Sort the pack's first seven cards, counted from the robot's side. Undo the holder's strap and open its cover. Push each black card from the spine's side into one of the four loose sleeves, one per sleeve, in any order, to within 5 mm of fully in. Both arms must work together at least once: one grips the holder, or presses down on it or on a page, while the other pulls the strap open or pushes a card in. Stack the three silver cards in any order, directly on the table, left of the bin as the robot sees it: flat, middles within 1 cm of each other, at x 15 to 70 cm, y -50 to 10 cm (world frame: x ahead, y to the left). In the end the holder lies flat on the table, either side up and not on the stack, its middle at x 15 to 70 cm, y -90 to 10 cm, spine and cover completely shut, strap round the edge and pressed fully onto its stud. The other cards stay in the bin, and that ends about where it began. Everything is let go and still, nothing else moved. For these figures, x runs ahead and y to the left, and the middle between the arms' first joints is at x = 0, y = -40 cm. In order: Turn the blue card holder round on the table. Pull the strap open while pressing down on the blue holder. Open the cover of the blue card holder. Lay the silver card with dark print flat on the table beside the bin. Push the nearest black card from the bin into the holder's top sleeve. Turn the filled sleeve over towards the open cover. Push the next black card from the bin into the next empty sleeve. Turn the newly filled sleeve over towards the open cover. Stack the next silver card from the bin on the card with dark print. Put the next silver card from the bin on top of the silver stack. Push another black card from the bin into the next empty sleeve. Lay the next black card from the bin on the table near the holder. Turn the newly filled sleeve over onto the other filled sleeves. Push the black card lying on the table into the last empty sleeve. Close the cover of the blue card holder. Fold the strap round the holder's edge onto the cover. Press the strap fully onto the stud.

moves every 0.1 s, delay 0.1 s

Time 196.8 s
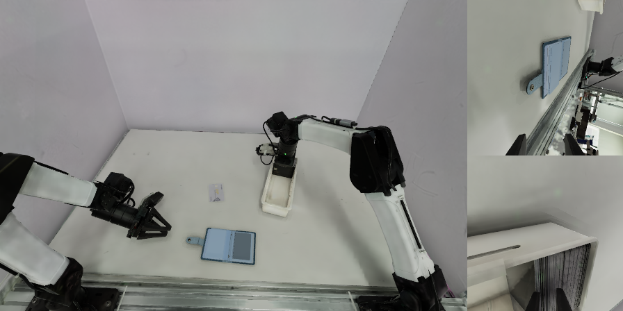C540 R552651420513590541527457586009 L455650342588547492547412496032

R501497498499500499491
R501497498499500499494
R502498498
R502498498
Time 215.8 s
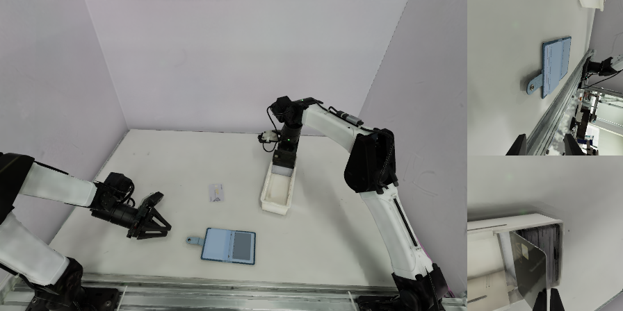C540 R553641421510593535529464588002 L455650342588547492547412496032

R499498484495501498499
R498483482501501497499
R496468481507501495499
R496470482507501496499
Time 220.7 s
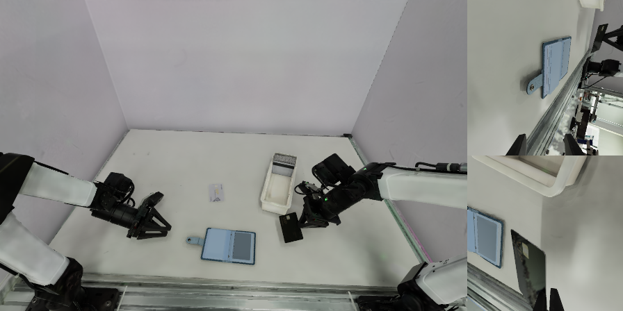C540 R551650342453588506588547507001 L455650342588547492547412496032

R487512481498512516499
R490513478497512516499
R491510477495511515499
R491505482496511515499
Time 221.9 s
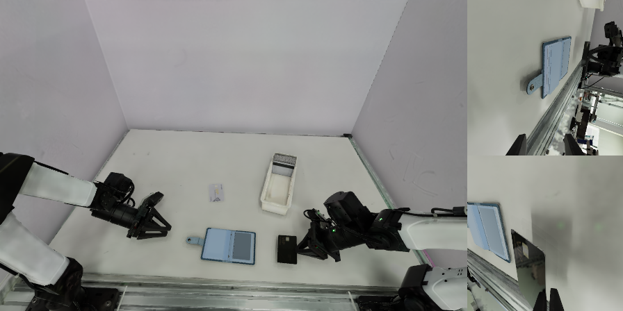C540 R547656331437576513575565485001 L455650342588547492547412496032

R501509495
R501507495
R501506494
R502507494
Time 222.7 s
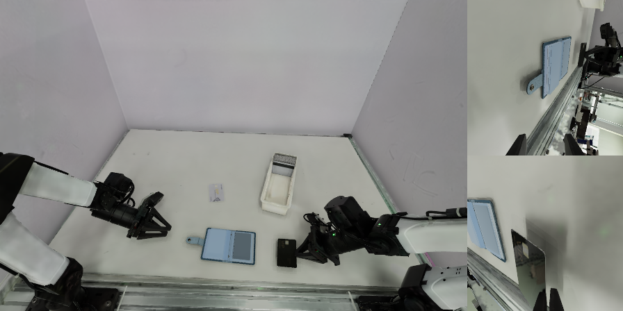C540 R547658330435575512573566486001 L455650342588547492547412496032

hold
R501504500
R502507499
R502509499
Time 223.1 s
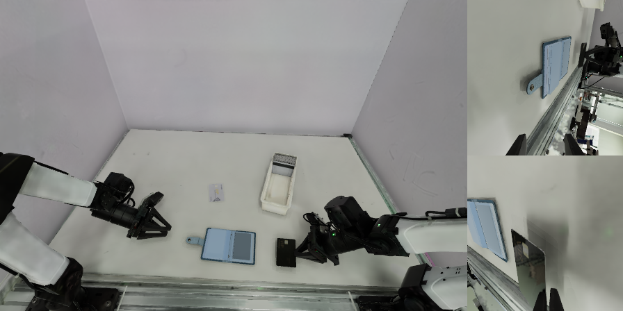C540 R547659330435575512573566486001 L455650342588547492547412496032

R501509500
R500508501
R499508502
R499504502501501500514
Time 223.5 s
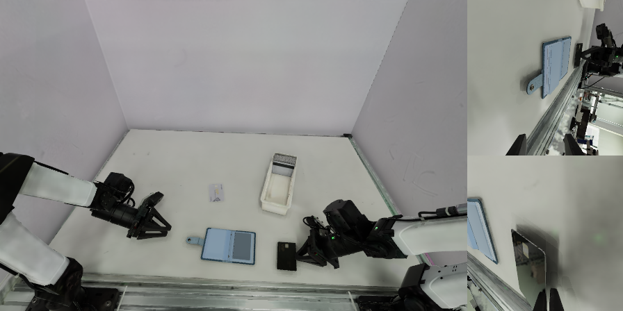C540 R548663329435576511574565485002 L455650342588547492547412496032

R498501503502501501511
R499499502501501500509
R500499503
R501500502
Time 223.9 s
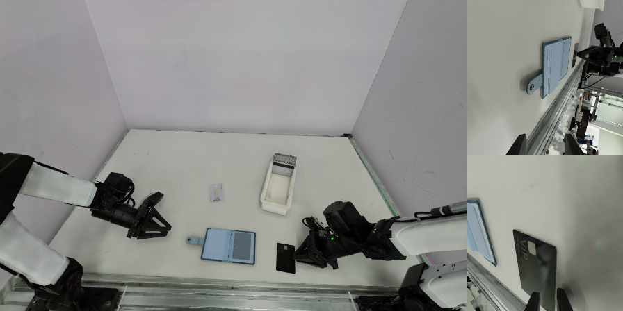C540 R547663329435575511573566485012 L455650342588547492547412496032

R501500502
R503498502
R505496501
R510490500501500499512
R514484499501500500512
R512484499503493496514
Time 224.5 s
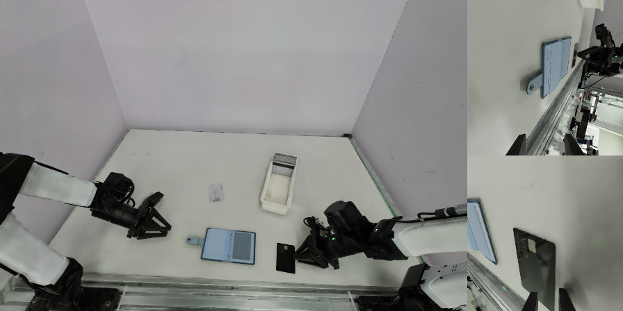C540 R549660330434574514573567485024 L455650342588547492547412496032

R507489496504484492507
R502493495505477489510
R499492497506473488507
R499491497507472488510
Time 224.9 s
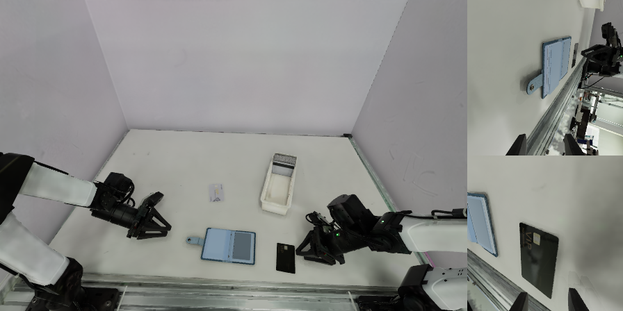C540 R550657330440580507580560500035 L455650342588547492547412496032

R500492497508472488507
R500493496508471488510
R501494496508471488507
R501497496508471487510
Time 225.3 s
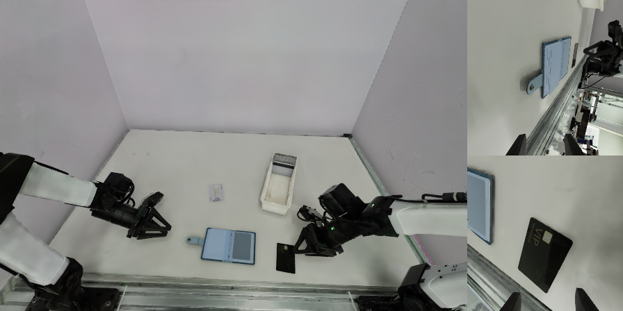C540 R549656330446584500582553520046 L455650342588547492547412496032

R501498496509470487507
R501499496509470487510
R502499497509471487507
R502499498509471487510
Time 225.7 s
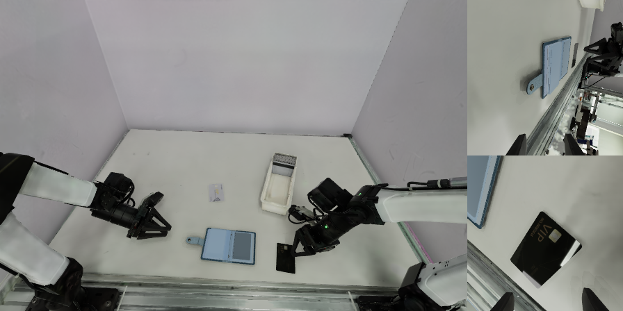C540 R548656330456590493579542545058 L455650342588547492547412496032

R502499499509471487507
R502498499509471487510
R502498499509471486507
R503498499509471486510
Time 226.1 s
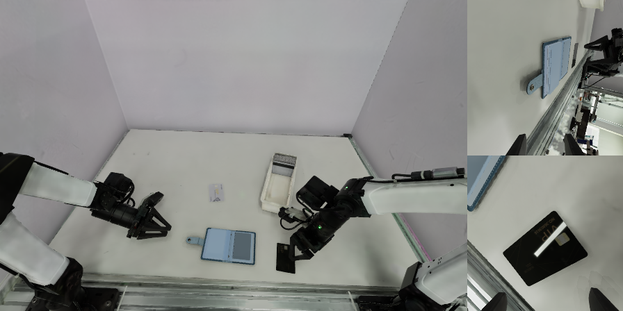C540 R547657330470595491567528569070 L455650342588547492547412496032

R503498499509471486507
R504499500509471486510
R504500500509472486507
R504502501508472486510
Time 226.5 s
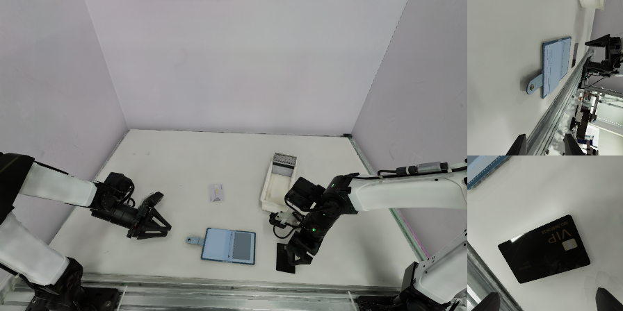C540 R547658330482598493550515585082 L455650342588547492547412496032

R504504501508473486507
R504502502506479489500
R504502502506479489507
R503501502507478490506
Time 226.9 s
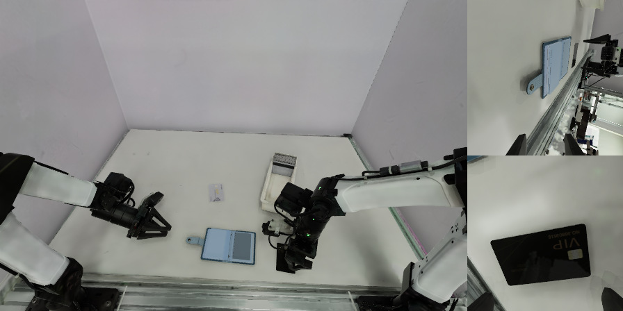C540 R546660330491600496536507593089 L455650342588547492547412496032

R501500502506481491500
R502499501504486493500
R502496502502492495500
R502495502502495496500
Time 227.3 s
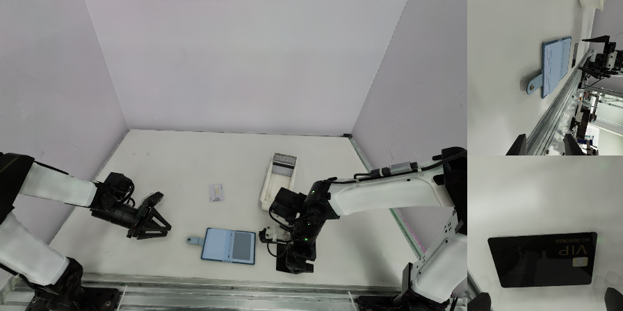C540 R546661330497600499523502597093 L455650342588547492547412496032

R501494501501496497500
R502495500501496497500
R501496500500497498500
R502498499
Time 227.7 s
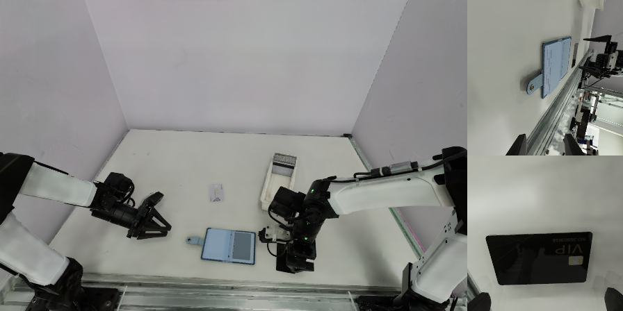C540 R546660330498600500520500598093 L455650342588547492547412496032

R502499499
hold
hold
hold
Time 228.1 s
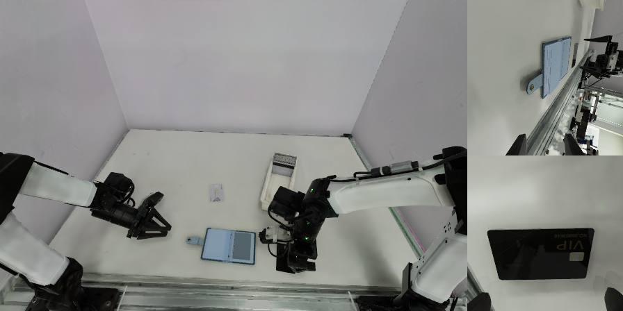C540 R547660330500600500519500598093 L455650342588547492547412496032

hold
R499504499
R500508498500499500500
R500511497
R501511497
R502511498
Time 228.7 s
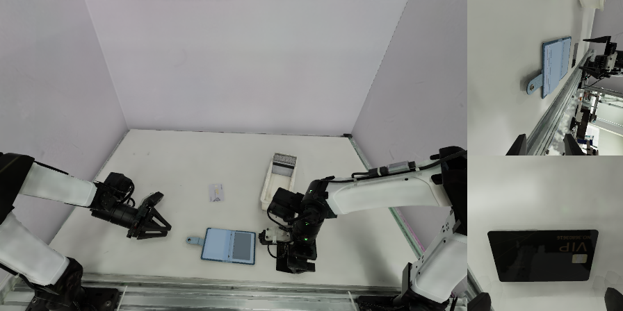C540 R546661330500600499519501598093 L455650342588547492547412496032

R503511498
R505512497
R506513496
R506513496
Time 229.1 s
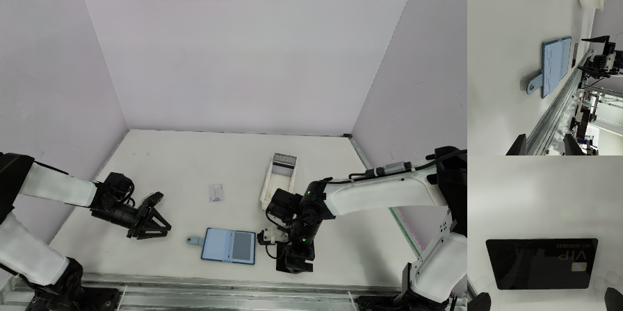C540 R546662330499600500518500598093 L455650342588547492547412496032

R506513496
R506511497
R506510496
R506508496
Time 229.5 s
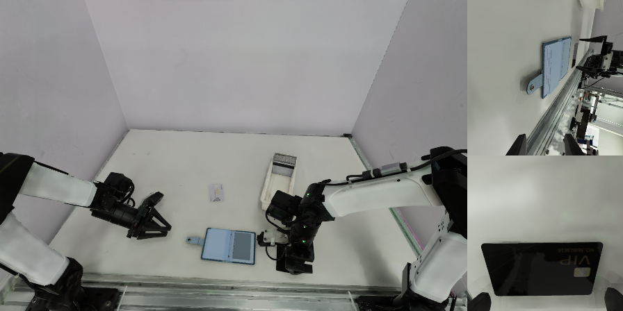C540 R546663330499600500518500598093 L455650342588547492547412496032

R506508496
R507508496
R507508496
R506506496
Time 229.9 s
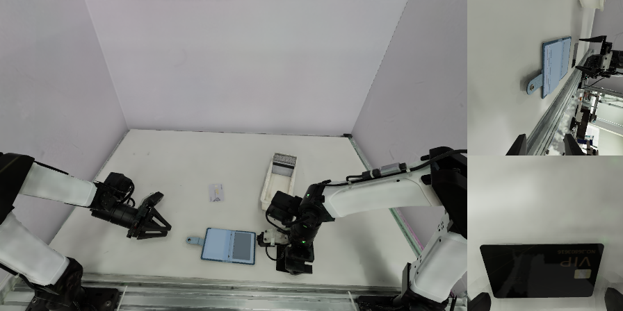C540 R547665329500600500518500598093 L455650342588547492547412496032

R503503498
hold
R501501500500500500493
R500501500500500500493
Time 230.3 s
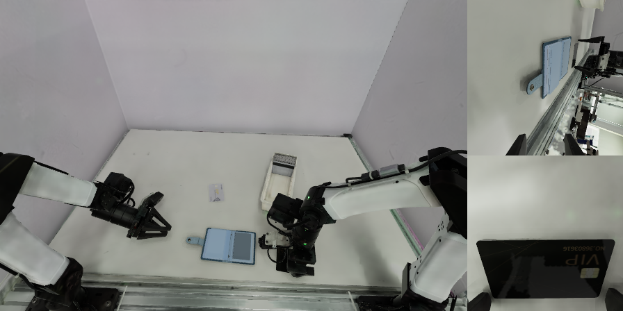C540 R547665329500600500518500598089 L455650342588547492547412496032

R501501500500500500494
hold
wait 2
R501501499500500500490
R501501499500500500491
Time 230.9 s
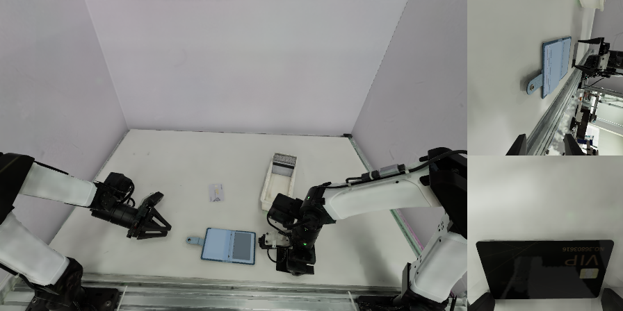C540 R547665329500600500518500598085 L455650342588547492547412496032

R501501499500500500492
R501501499500500500493
R501501499500500500493
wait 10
R501496499
R501491499
R501485499
R501479499
R487473503500500499490
R472468508500499499490
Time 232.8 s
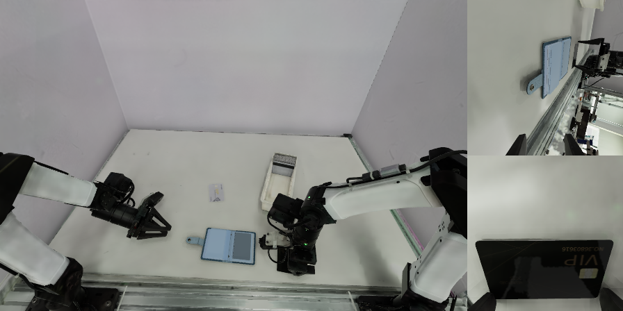C540 R547663329502600499518501598084 L455650342588547492547412496032

R460466512501498499490
R456475513500498497504
R462484510499499494500
R466487508498500493490
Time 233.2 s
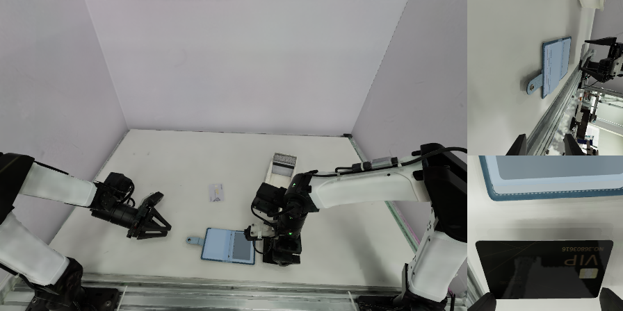C540 R534657333501600500513500599084 L455650342588547492547412496032

R464489509499500493490
R464489509499500494504
R466490509500500494500
R479491505500501495490
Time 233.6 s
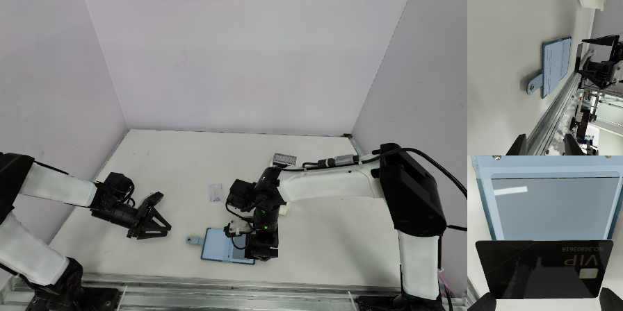C540 R521657336505600499511500599084 L455650342588547492547412496032

R485491504500501495490
R488491503499501495490
R484491505500501496504
R485492505500501497500
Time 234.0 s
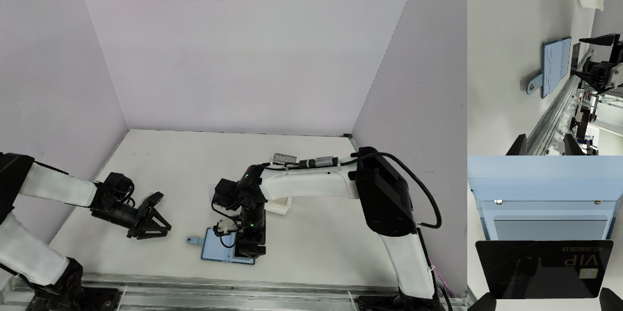C540 R515658338508600499510501600084 L455650342588547492547412496032

R489492502500501497490
R492491502500501497490
R492490502
R495493501500502498504
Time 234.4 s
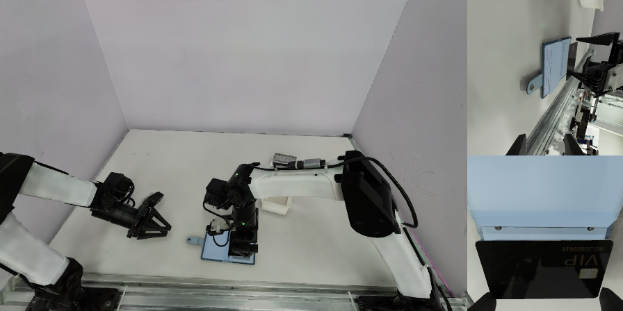C540 R512658339510599498509501600084 L455650342588547492547412496032

R498496501
R500498500501502499490
R499496500
R499495500501502499504
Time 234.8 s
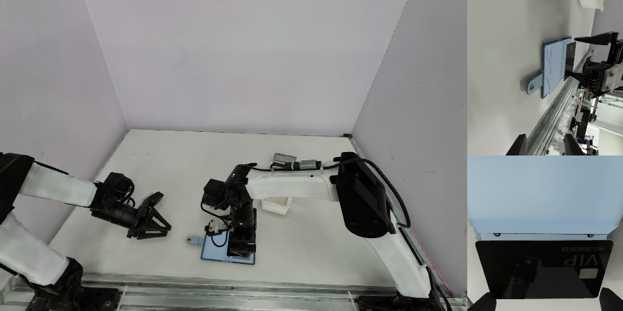C540 R511659339511599498509501600084 L455650342588547492547412496032

R499495500
R499495501501502499490
R499495501
R499495501501502499504
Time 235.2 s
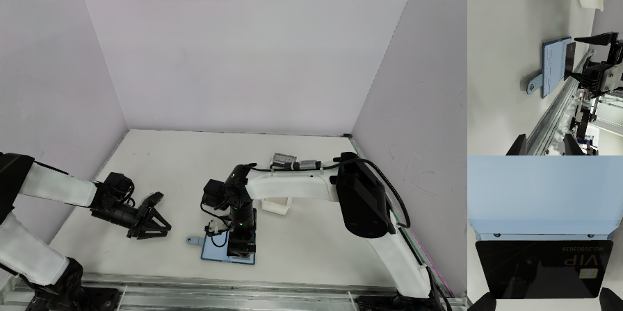C540 R511659339512599498510501600084 L455650342588547492547412496032

R499494501
R499494501500501500490
R500496500
R500498500
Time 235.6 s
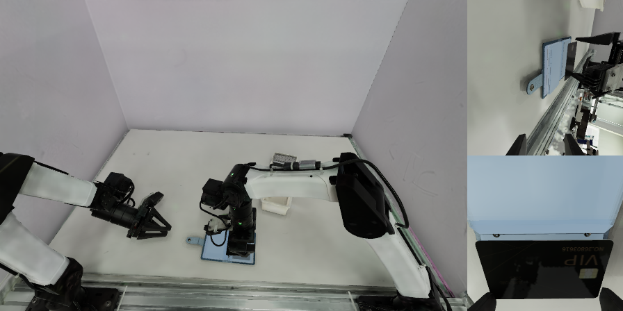C540 R511658339512599499511500599084 L455650342588547492547412496032

R500499500500500500504
hold
R499500500500500501490
hold
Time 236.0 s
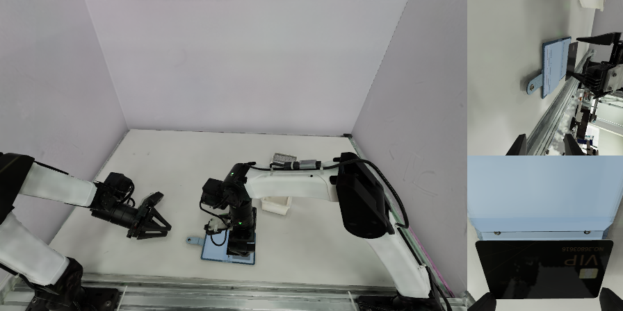C540 R511658339512599498511500599084 L455650342588547492547412496032

R496501500500499500504
R493501500
R492501500500499499490
R495503499
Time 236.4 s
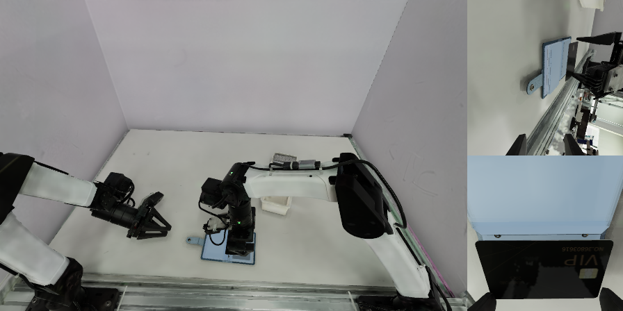C540 R509658339512599499510500599084 L455650342588547492547412496032

R500503498500500499504
R502505498
R502506499500500499490
R502508499
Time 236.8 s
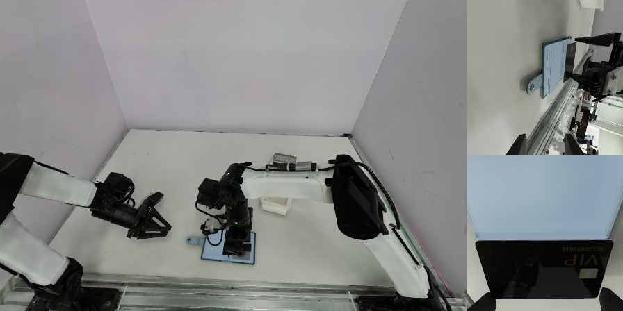C540 R509658339512599499510500599084 L455650342588547492547412496032

R502509499500500499504
R502511499
R503512499500500499490
R503512499
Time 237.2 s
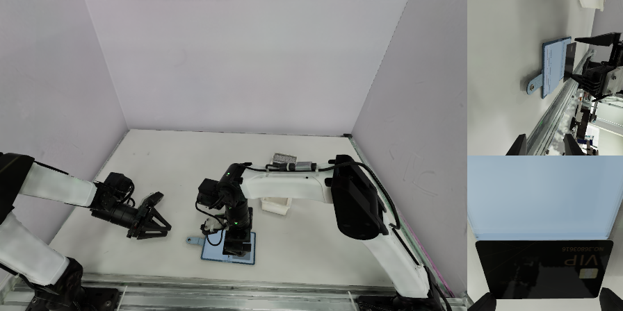C540 R508659339511599499511500599084 L455650342588547492547412496032

R504511498499499498504
R504510498
R504509498
R503508498500500499490
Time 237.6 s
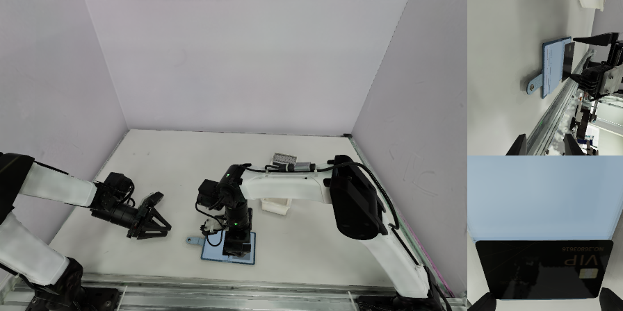C540 R508660339512599499511500599084 L455650342588547492547412496032

R503507499
R502505499500500499504
hold
hold
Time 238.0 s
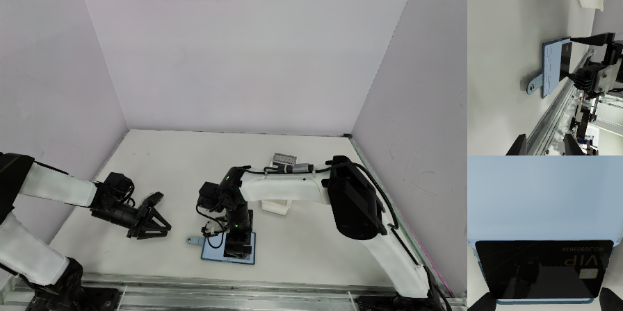C540 R509661339513599498511500599084 L455650342588547492547412496032

R500501500500500500490
hold
R500501500500500500504
hold
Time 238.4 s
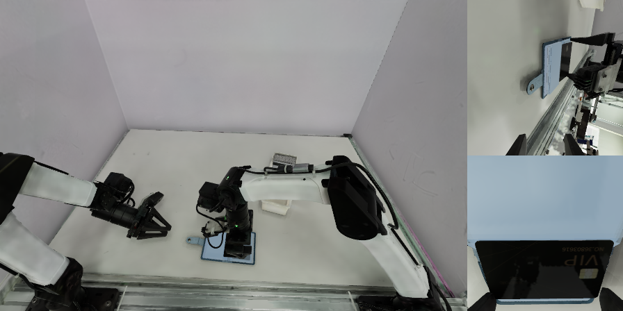C540 R509661339513599498510500599084 L455650342588547492547412496032

R499501500
R497501500500500500490
R495501500
R493501501500500500504
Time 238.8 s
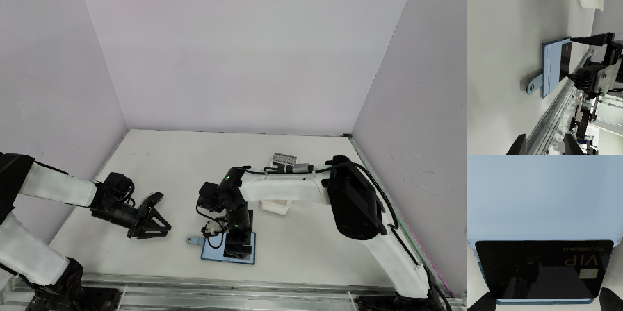C540 R509661339513599499510500599084 L455650342588547492547412496032

R490501501
R490501501
R493501501500500500490
R495501500
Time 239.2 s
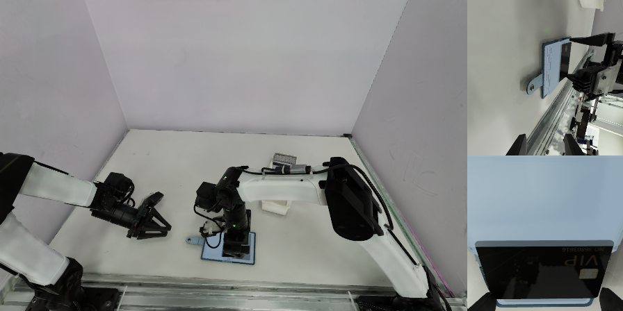C540 R507661339513599499510500599084 L455650342588547492547412496032

R496501500500500500504
R496501500
R496501500
R496501500500500500490
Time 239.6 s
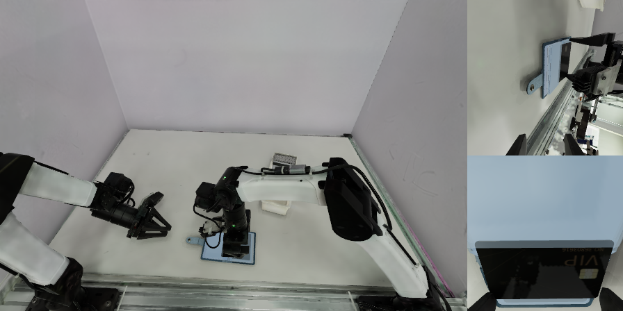C540 R507661339513599499510500600084 L455650342588547492547412496032

R497501500
R499501500499500501504
hold
hold
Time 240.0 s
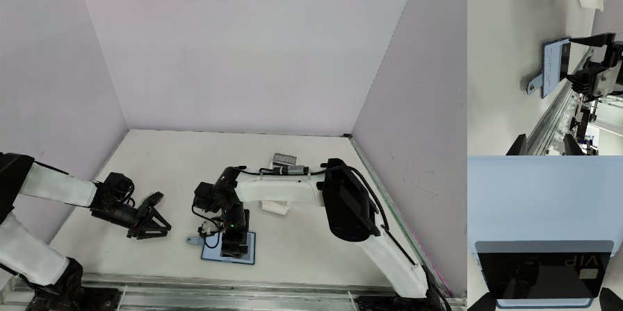C540 R507661339513599499510500600084 L455650342588547492547412496032

R495500500500500502490
R491500501500500503490
R486501502500500504504
R482501502500500505500
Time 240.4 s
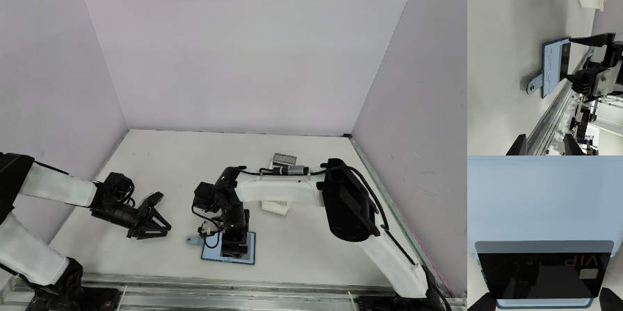C540 R506661339513599499510500600084 L455650342588547492547412496032

R480502502500500505490
R481502501500500505490
R482501501500501504504
R484501501500501504500
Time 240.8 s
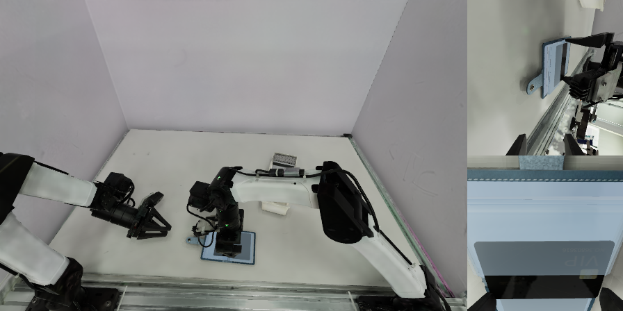C540 R500662340509600499510500600084 L455650342588547492547412496032

R489501500501501510490
R495500500501501517490
R498500499502500523504 L511500500
R496498501502500527500 L522500500
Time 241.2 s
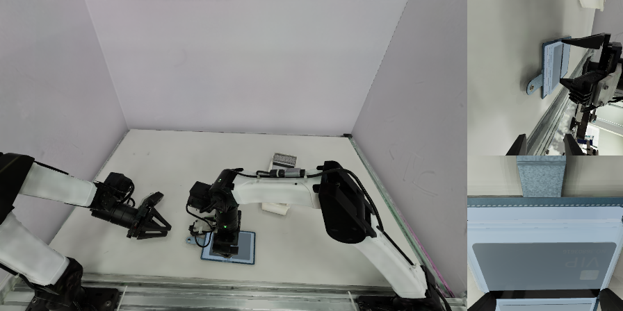C540 R499663339498600501510499599084 L455650342588547492547412496032

R493497504502500528490 L535502499
R493496503502499526490 L539504499
R492495503502498522504 L535504505502497501500
R493494503502498520500 L530503510502495500500
